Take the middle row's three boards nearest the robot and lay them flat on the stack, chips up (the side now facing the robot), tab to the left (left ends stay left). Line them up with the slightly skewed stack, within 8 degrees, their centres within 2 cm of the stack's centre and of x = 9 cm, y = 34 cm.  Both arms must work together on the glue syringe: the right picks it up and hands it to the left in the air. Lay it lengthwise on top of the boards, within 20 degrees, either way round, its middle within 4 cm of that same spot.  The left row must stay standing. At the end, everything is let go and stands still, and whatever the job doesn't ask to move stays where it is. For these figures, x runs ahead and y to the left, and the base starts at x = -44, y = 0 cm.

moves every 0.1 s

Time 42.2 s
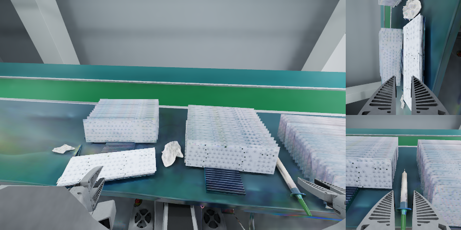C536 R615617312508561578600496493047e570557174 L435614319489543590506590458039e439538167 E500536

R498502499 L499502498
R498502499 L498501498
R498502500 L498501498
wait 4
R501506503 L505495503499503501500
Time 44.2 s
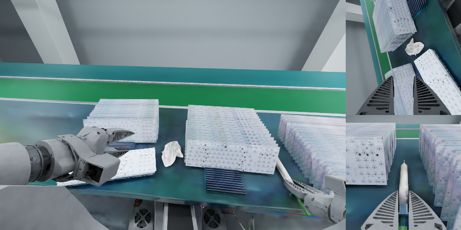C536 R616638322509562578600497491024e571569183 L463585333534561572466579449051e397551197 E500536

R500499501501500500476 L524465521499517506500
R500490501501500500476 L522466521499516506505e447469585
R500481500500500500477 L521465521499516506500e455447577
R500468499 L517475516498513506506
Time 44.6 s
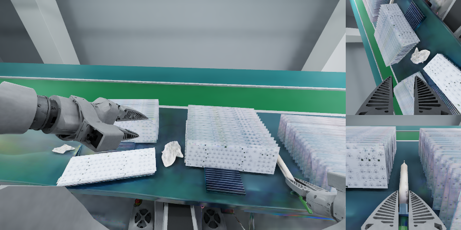C536 R616632323509561579600497491023e572569183 L473574338546566560451575455056e380543225 E500536

R500460499 L510480514500509505505
R497454503503499500490 L503488509501504502500
R495452506506498499490 L499494505e497481502
R492448509509496499490 L500497502e498481497
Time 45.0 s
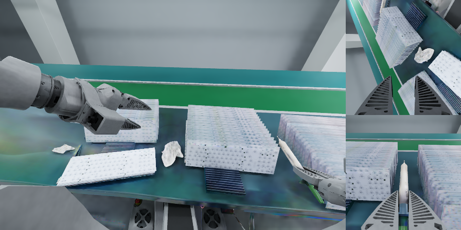C536 R616614325508557582600496493023e573567182 L475569342547566558447574458059e377534233 E500536

R491445512512496498490 L501504498
R484448514513494497490
R478453513512493497490
R461469510509490496490 Le499490499
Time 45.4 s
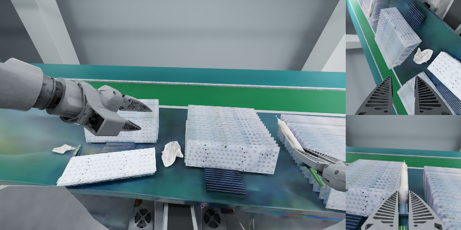C536 R608596330502543590600493501023e569565179 L475570341547567558447574458059e376532233 E500536

R445482509507488495490 Le499488498
R434490507506486495490 L501503498
R433491507506485494490
R432492507506484494490
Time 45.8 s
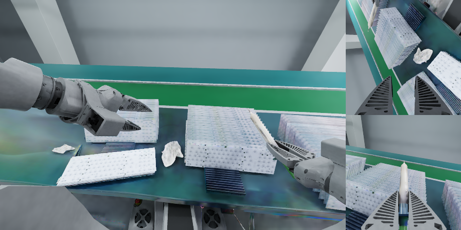C536 R583592334488536593597484519023e566560176 L475570341547567557447573458059e376530232 E500536

R431492507506484495490
R430492507506485495490 Le499490499
R431492507506485494490 Le499490499
R431491507506484494490 L501503498
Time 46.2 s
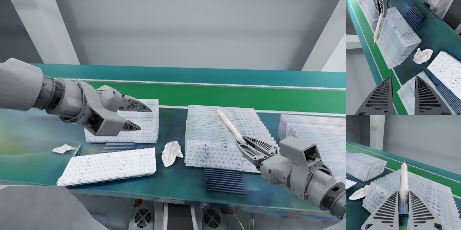C536 R555591337471531591589475537023e571559176 L475570341547567557447573458059e376528231 E500536

R430490509506484494490e522517515
R430490509506484494490e522523522
R432490509506485495490
R431491509507485495490
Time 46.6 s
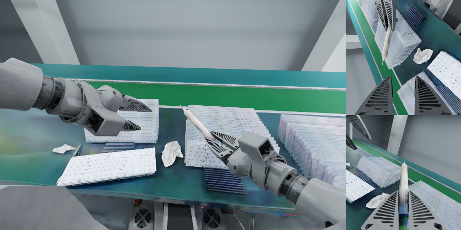C536 R527589340454527585578466553023e580568185 L475570341547567557446573458059e376527231 E500536

R432491510507484494490
R434492510507484493490
R435492511507485493490 Le500493500
R451493510506489495490 Le500493500
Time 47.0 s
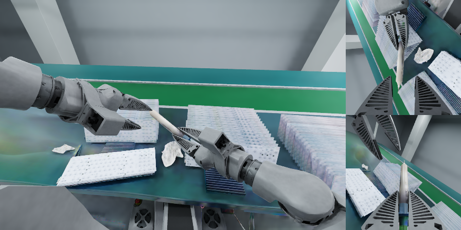C536 R501587342439525575562456565023e588580203 L475570341547567557446574459059e376526231 E500536

R468493510505492496490 L499503499
R485496506503496498490
R496498504e496505506
hold
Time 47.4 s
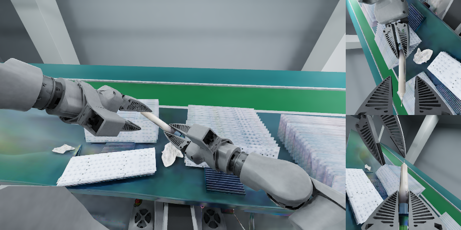C536 R495586345436524573558452566023e589585211 L475570341547567557447573458059e376526231 E500536

hold
hold
hold
hold
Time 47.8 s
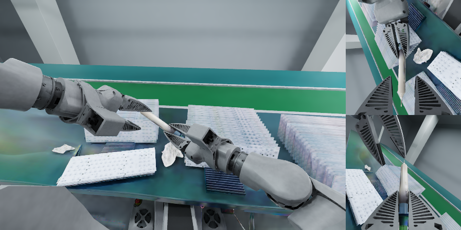C536 R495586344436524573558453566023e588585211 L474570341547567557447573458059e376525232 E500536

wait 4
L505504504501500501500
L509508509501500502500
L515517516502499503500
L519523522503499504500
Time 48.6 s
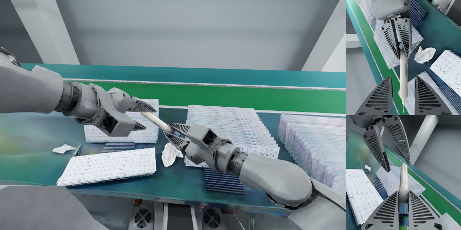C536 R495586344436524573558453566023e588585211 L478573345546567559446573459059e375522238 E500536

L518522519502499504492
L514518516501500503492
L508512512500500502495
L503507507
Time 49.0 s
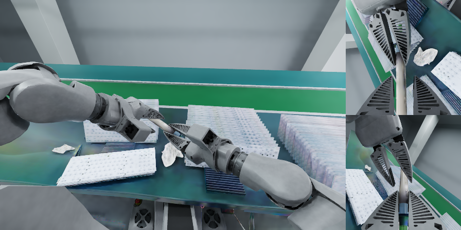C536 R495586344436524573558453566023e588585211 L484583350543568558443571459050e377514252 E500536

L500493509503499501460
L500493506502499500460
Re494501498 L500495503501500500468
Re494502497 L499497502501500500477
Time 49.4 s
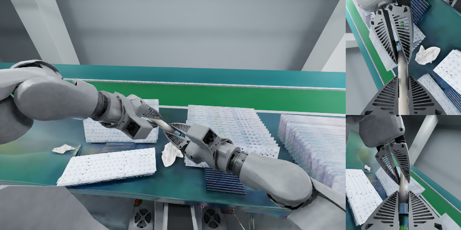C536 R495585345436524573558452566023e587585210 L485582352543568560443572460023e378515254 E500536

L499499502501500500478
L499499502501500500478
R500501499499500500533 L497499504
R500501499499500500533 L495500506
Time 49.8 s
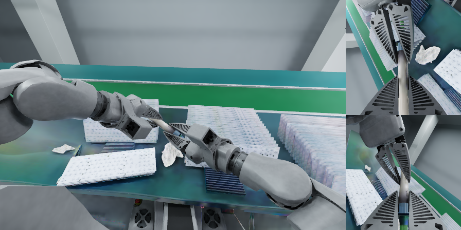C536 R495586344436524573558453566037e587585210 L484581353543567560443572460023e377516253 E500536

R500501499499500500529 L485503514
R500498500500500500506 L479508517499499500490
L467515508494493498490
L459520497490488495490e496545474
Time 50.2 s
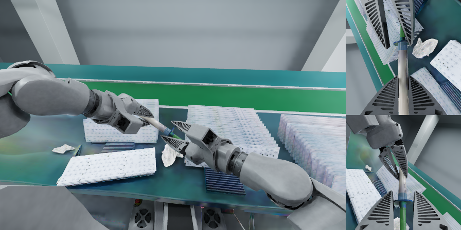C536 R495586344436525573558453567053e586585210 L473586357540570559447570453023e376522249 E500536

L453524487488484493490e499553464
Re494501497 L452518486488482491490
Re494501497 L449524481486481491490
L449529478484480491490
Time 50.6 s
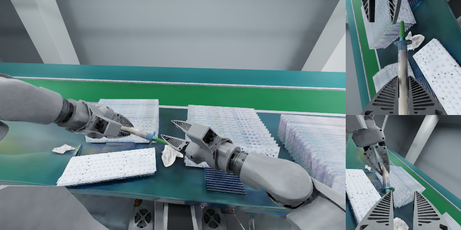C536 R495585344436525573558453567053e585586210 L454594351533576556468565431023e377537234 E500536

L449530478484479491490e503500470
L449529478484480491490e502491474
L449533475483480492490
L449532475483480492490
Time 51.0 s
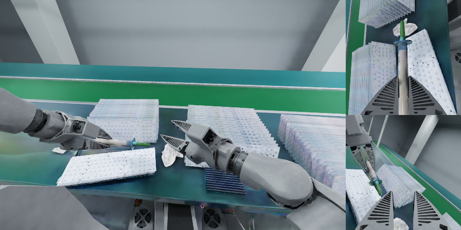C536 R495585344436525573558453567053e585586210 L436603345528583549492552415023e378536225 E500536

L457530480487483492490e501488487
L464531484489486493490e499482491
L480539486492492497490
L493539493496497499490
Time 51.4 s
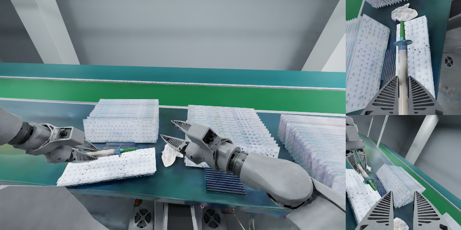C536 R495585344436525573558453567053e585586209 L421617339527587541514539409023e378533222 E500536

Re494501497 L499532497
Re494501496 L500524499e498493504
L501515499e498492503
L503511496
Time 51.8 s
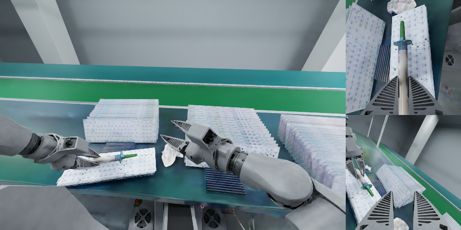C536 R495585344436525573558453567053e584586209 L420625339526587541514539409023e377532224 E500536

L504505497500501499520
L504502498500500499520
L503501498500500499519
L503501498500500500505
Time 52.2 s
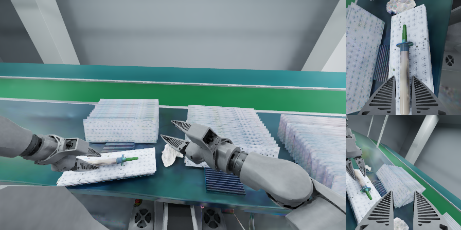C536 R495585344436525573558453567053e584586209 L421626339526587541514539409040e377532223 E500536

L503501498
L502501499
hold
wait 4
L499497498
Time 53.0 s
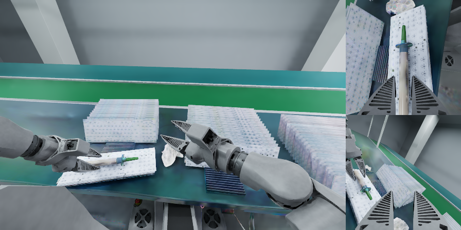C536 R495585344436525573558453567053e583586209 L421626338526587541514539409041e378532223 E500536

L498494496
L495486492
L495480489
L497472489499501499509
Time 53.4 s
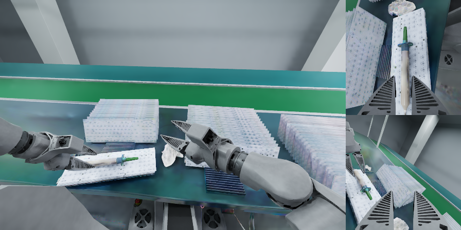C536 R495585344436525573558453567053e583586209 L419621337525587542514540409041e378531220 E500536

L499466489499501499509e501484488
L499462490500501499506e501479489
L500466487
L500475489
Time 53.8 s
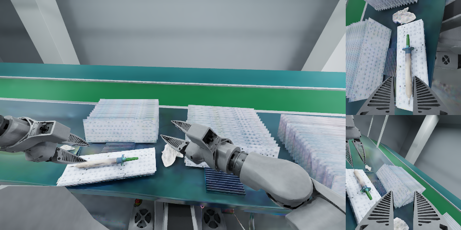C536 R495585344436525573558453567053e583586209 L417605334526587542513540409049e379525215 E500536

L500482493
L501490496e500486499
L502496498e499486500
L503503496
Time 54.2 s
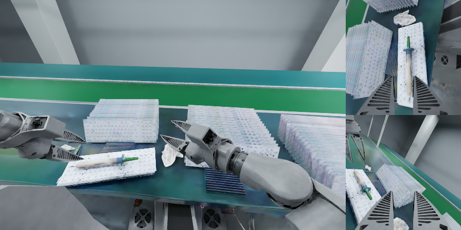C536 R495585344436525573558453567053e583586209 L417601332526587542513539409049e379522214 E500536

L502501498
hold
hold
hold
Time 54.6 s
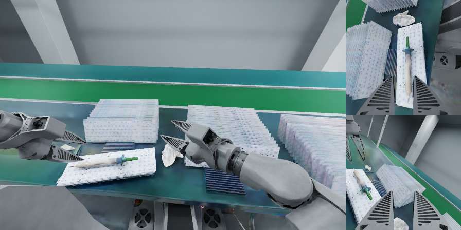C536 R495585344436525573558453567053e583586209 L417601332526587541514539409049e379522214 E500536

hold
hold
hold
hold
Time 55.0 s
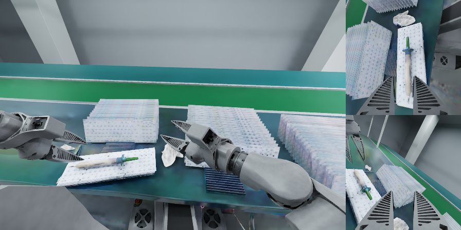C536 R495585344436525573558453567053e583586209 L417601332526587541514539409049e379522214 E500536

hold
hold
hold
hold
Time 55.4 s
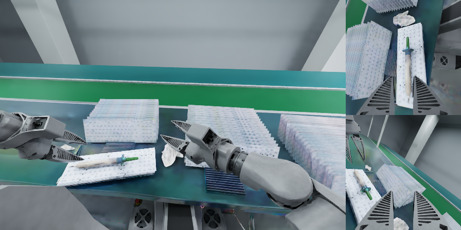C536 R495585344436525573558453567053e583586209 L417601332526587541514539409049e379522214 E500536

hold
hold
hold
hold
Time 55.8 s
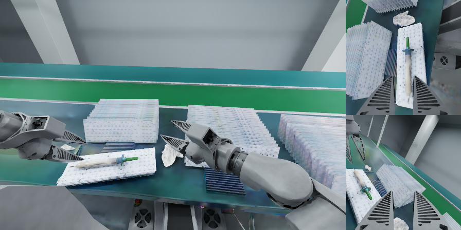C536 R495585344436525573558453567053e583586209 L417601332526587541514539409049e379522214 E500536

done
